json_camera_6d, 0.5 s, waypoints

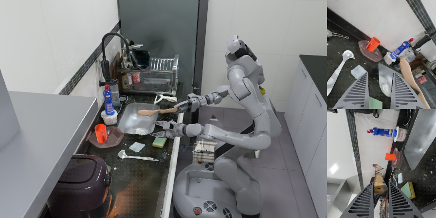R 85 4 2050, -89 27 -38, -6 74 67, 38. L -59 126 1846, -77 1 64, 19 -95 24, 64. Camera 1327, 0 -83 -56
{"right": {"position": [0.085, 0.004, 2.050], "rotation": [-0.459, -0.617, 0.639, -0.063, 0.740, 0.670], "gripper": 0.038}, "left": {"position": [-0.059, 0.126, 1.846], "rotation": [-0.611, -0.307, -0.729, 0.186, -0.952, 0.244], "gripper": 0.064}}

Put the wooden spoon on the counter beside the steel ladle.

{"right": {"position": [-0.010, 0.074, 1.951], "rotation": [-0.442, -0.373, 0.816, -0.067, 0.921, 0.384], "gripper": 0.020}, "left": {"position": [-0.056, 0.093, 1.864], "rotation": [-0.609, -0.047, -0.792, 0.117, -0.993, -0.031], "gripper": 0.065}}
